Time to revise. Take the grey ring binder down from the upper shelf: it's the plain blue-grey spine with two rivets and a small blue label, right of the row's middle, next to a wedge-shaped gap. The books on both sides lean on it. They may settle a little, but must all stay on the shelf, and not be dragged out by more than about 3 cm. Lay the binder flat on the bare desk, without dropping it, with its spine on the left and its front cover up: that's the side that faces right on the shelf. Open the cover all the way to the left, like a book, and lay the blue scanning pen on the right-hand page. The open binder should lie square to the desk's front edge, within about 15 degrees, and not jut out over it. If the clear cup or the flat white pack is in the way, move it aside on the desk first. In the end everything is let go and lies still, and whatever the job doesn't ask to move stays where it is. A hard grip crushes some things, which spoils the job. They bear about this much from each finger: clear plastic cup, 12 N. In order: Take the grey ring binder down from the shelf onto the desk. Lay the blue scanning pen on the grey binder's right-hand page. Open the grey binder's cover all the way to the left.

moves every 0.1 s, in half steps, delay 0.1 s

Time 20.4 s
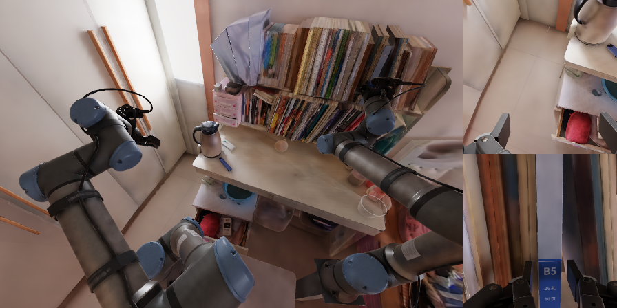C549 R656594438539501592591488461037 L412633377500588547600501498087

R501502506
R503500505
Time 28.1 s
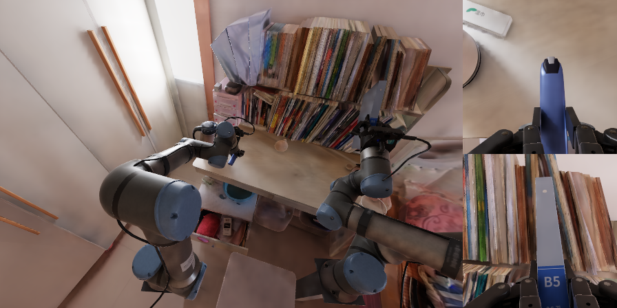C549 R636603389536486592592487462026 L505695419515593534592500461027

R501540487463496499490
R501542485459496500490
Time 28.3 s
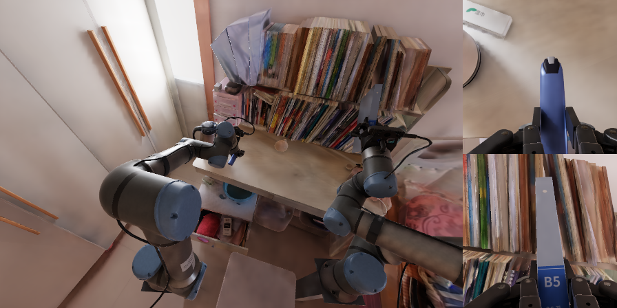C549 R636607388535496593592482464026 L505695419515593534592500461027

R502530489471498501490
R501532487469498501490
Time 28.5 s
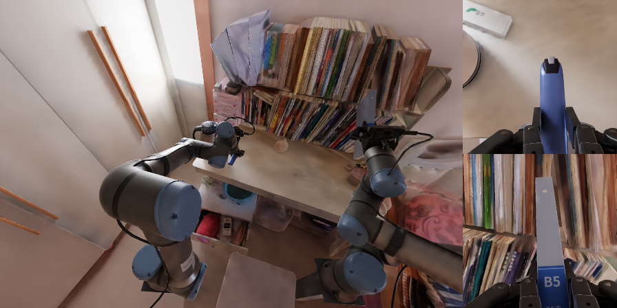C549 R636611387534507594592478468026 L505695419515593534592500461027

R499538488465496500490
R502548483455496500490
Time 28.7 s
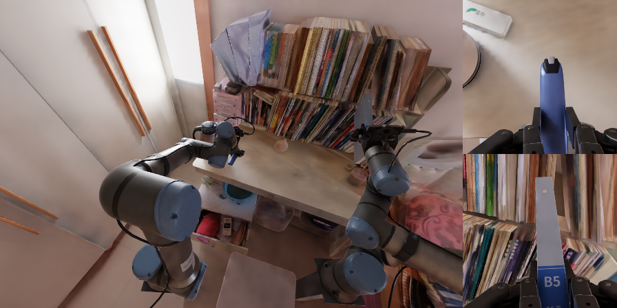C549 R636614386533516593592475471026 L505695419515593534592500461027

R501550485454498499490
R495560495451504499490
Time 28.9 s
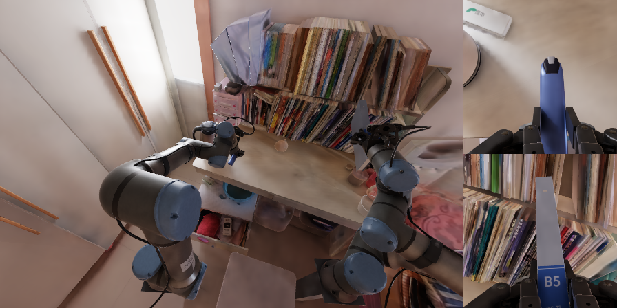C549 R636619385532530590593470477026 L505695419515593534592500461027

R487570505449512500490
R479592524450522497490
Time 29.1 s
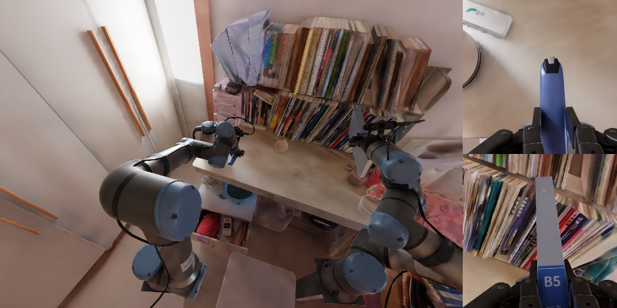C549 R635625385534544584592466480026 L505695419515593534592500461027

R471604534453526493490
R472620539461526483490
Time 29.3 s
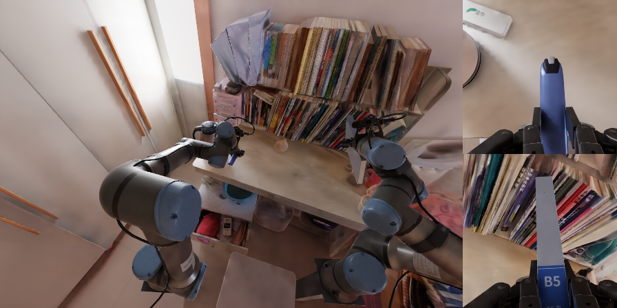C549 R633633387540556573590462480026 L505695419515593534592500461027

R474626537469524474490
R481634533483518463490
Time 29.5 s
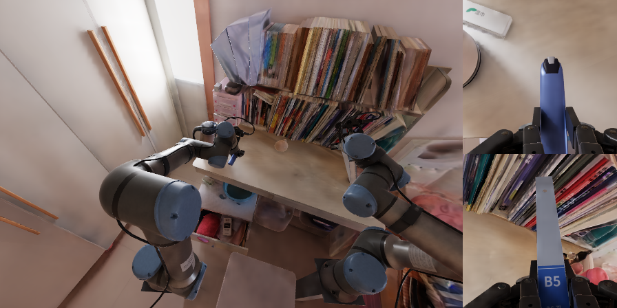C549 R630645390549562562586454478026 L505695419515593534592500461027

R483636531492514457490
R484634526495508454490
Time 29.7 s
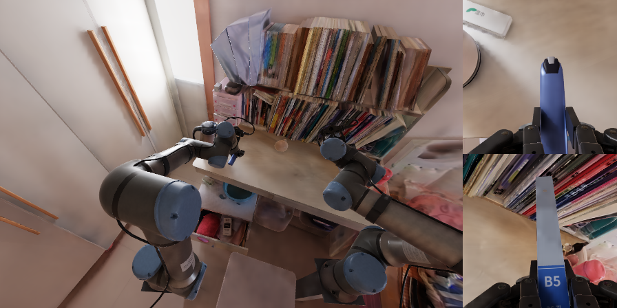C549 R628657393559558555579443476026 L505695419515593534592500461027

R481630525496506456490
R480624521493504461490
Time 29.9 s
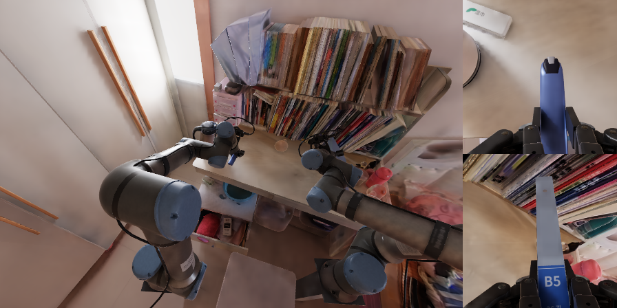C549 R626670396569550553569432475026 L505695419515593534592500461027

R479620517491502463490
R477612514488502468490
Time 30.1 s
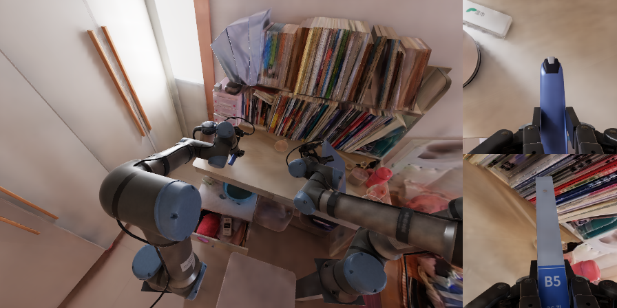C549 R625681398575542551560423476026 L505695419515593534592500461027

R476610512489500470490
R476602512490500474490
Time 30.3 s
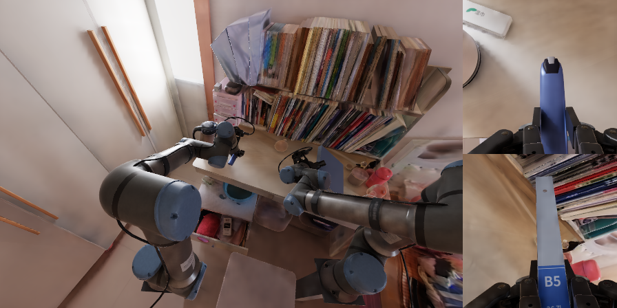C549 R622692399579536549551417479026 L505695419515593534592500461027

R478596511490500474490
R482580510491500480490
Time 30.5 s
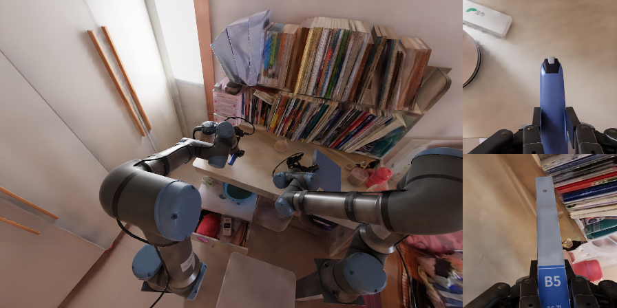C549 R620701400582531548544412482026 L505695419515593534592500461027

R485568508492500483490
R491548504495500489490
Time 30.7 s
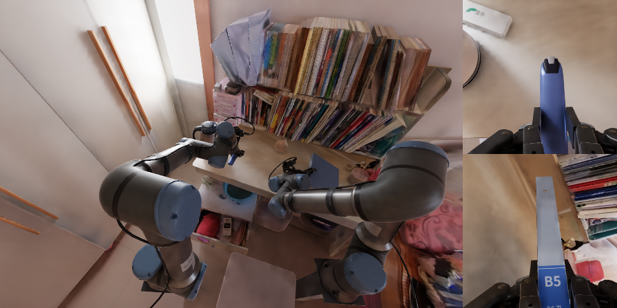C549 R619709400584527547538409484026 L505695419515593534592500461027

R493538504498500490490
R497522503
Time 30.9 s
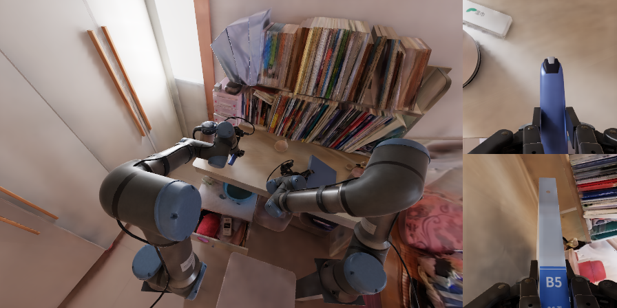C549 R618713401585525546535408486026 L505695419515593534592500461027

R497514503
R499504502
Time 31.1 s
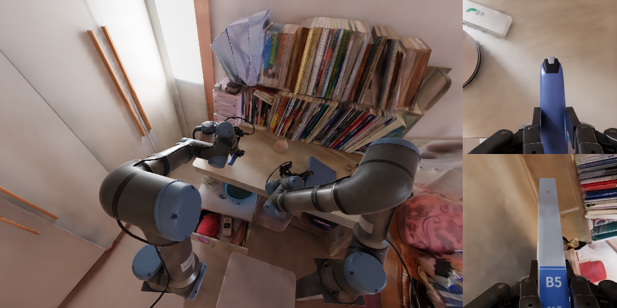C549 R618715401585523546533407486026 L505695419515593534592500461027

R499502502
hold
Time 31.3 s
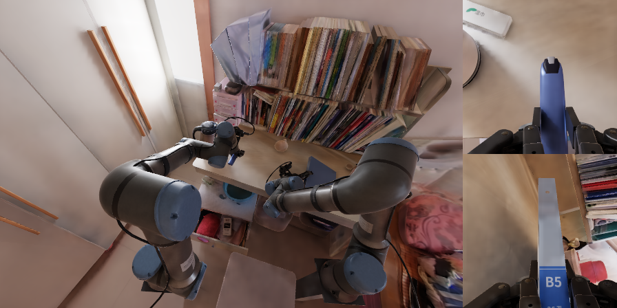C549 R618716401585523546533407486026 L505695419515593534592500461027

hold
R499502502500500500514
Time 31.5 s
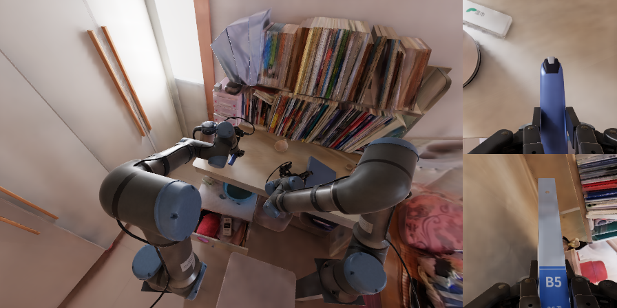C549 R618716401585523546533407486026 L505695419515593534592500461027

hold
R497508503501500506517
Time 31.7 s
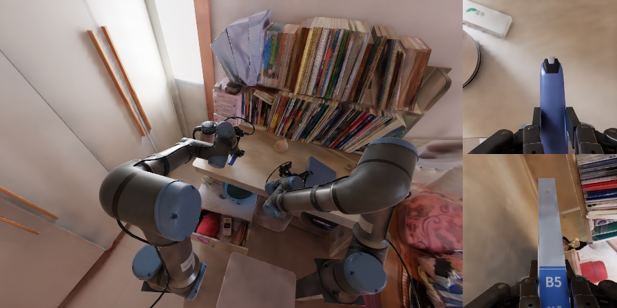C549 R617716401585523546533407486029 L505695419515593534592500461027

R497514503505500511510
R493528504510500526511
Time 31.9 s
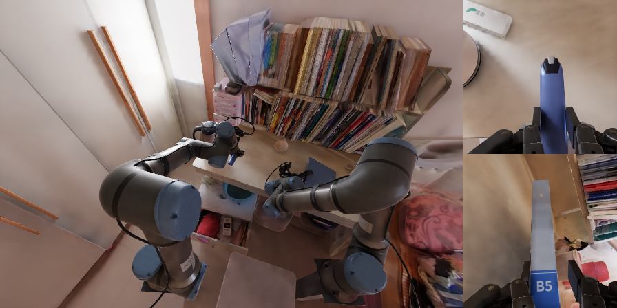C549 R617717402585525547535408485041 L505695419515593534592500461027

R489536507515500536508
R487540507518500543511
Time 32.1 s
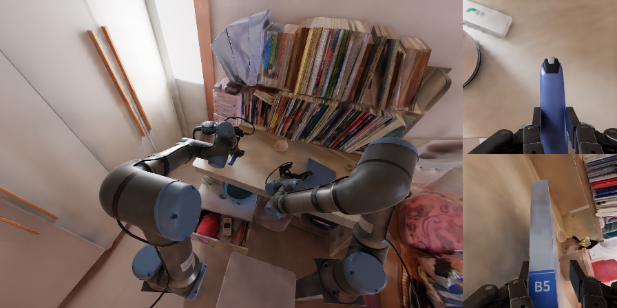C549 R616719402584528547540410483043 L505695419515593534592500461027

R487538507518500541500
R480528509514500532500 L511502495500500498490
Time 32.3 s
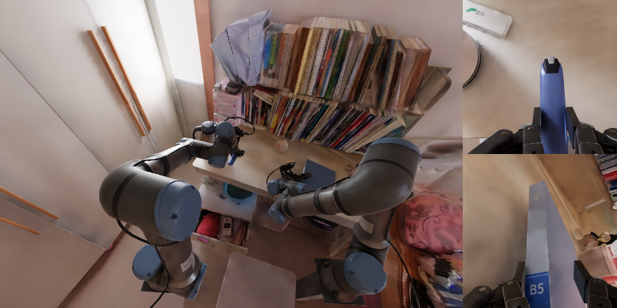C549 R615723403578538550555420476052 L505695419515593534592500461027

R472518513507500521500 L524502490
R468500512502500510500 L555506479497500497490
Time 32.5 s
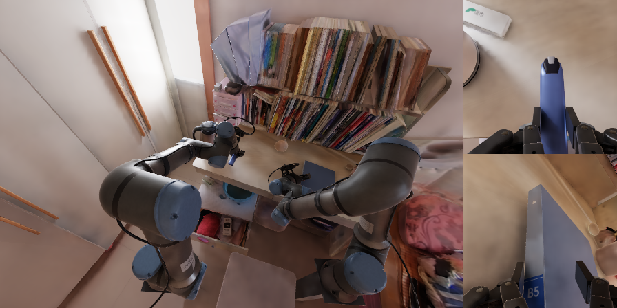C549 R613725404574543552562426473054 L506695418515593534592499461027

R467486510501500506500 L577508471497500495490
R473454500 L606510460496500493490
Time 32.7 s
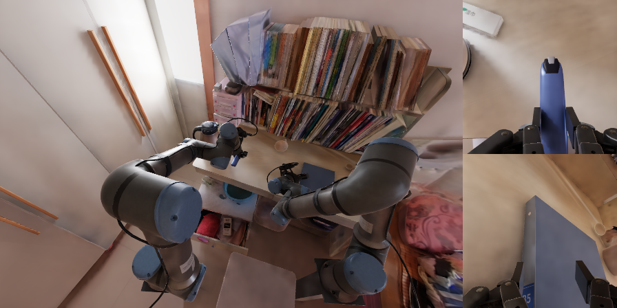C549 R610725405572545552564428473054 L511696416516593533592498461027

R480430494499500504500 L620512453496500493490
R501434469489498513500 L632514448496500493490
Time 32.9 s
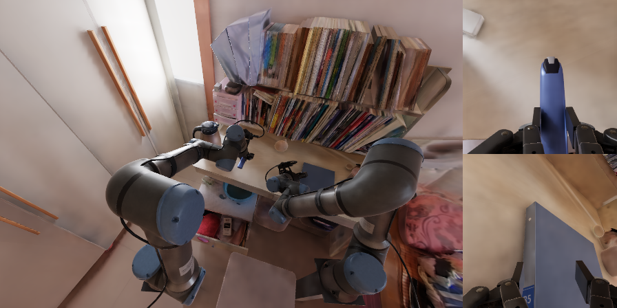C549 R608721405572545552565429473054 L521696412519593532592495461027

R519454448477496524500 L632512448496500493490
R540484418463492535506 L632514448498500490490
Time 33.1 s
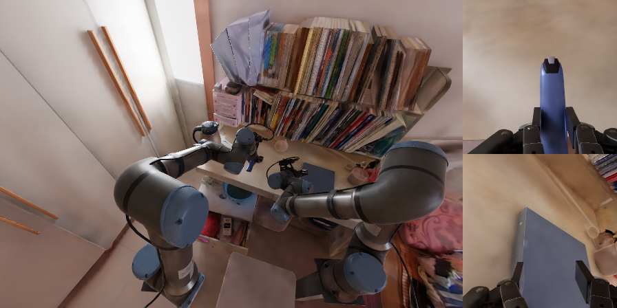C549 R608715402570551551568431476054 L533698407521593531592492461027

R552496407456490541506 L632514450496500491490
R558506398453490546508 L628526451496500493490
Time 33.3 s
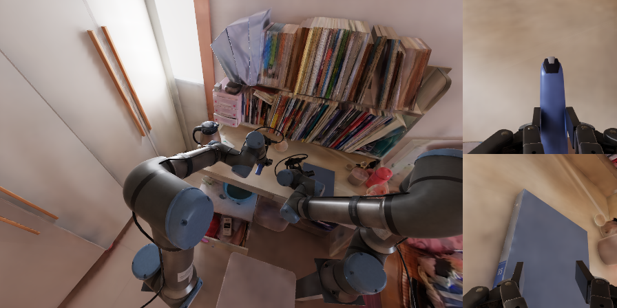C549 R612713395562564545576437486057 L545699402524592530591489461027

R558504398451490547500 L626532451
R557504396451490547500 L620550451500500498490
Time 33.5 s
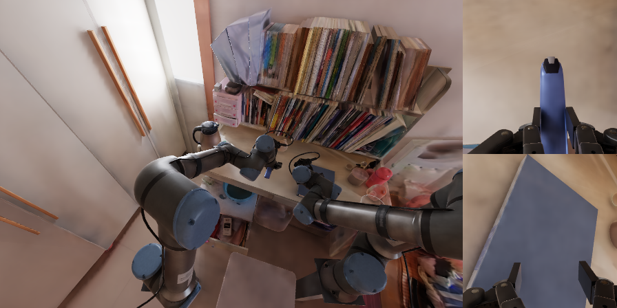C549 R617714385550579536585448497061 L557701398526592529591487461027

R557504396451490547500 L618558451
R556504396453490546500 L601560457
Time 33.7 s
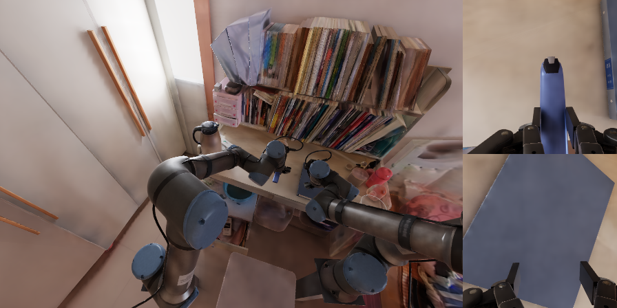C549 R622714376536590524592461507062 L568705393526592529591486461027

R556504398453490546500 L588554463
R543502422465492535500 L560540475
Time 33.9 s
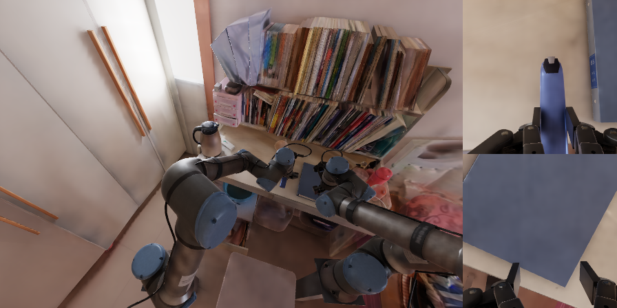C549 R628715366522597511596477515062 L577710389527592529591486461027

R530500446475494524500 L541530484
R512500474488496511500 L518514496
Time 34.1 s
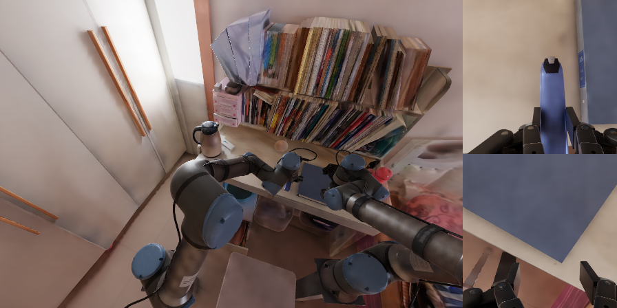C549 R632715359511599500598489519062 L583714386527592529591486461027

R506498490495498505500 L508506500
hold
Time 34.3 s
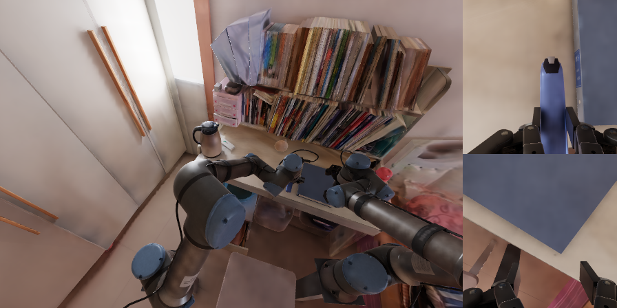C549 R633715357508600497598493521062 L584715386527592529591486461027

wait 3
R501516498 L505514497
R505530497 L511526493
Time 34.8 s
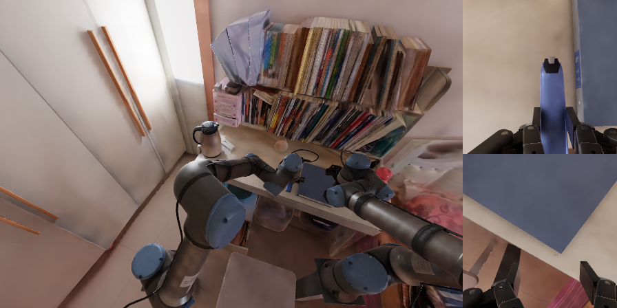C549 R633715357507600497598493521062 L585715386526592529591486461027

R512562491 L522548489
R516580488 L529564485
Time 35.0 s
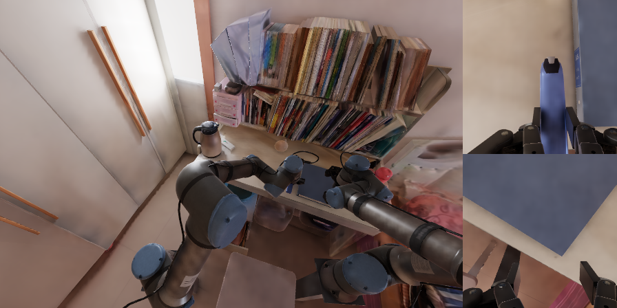C549 R634718357507600497598494521062 L586718385526592529591486461027

R514584489 L529568485
R508570492 L524560488
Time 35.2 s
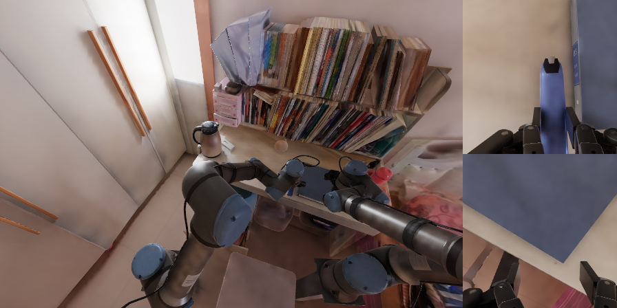C549 R635726356507600497598494521062 L588724384526592529591486461027

R503546497 L513542495
R501530498 L507528496
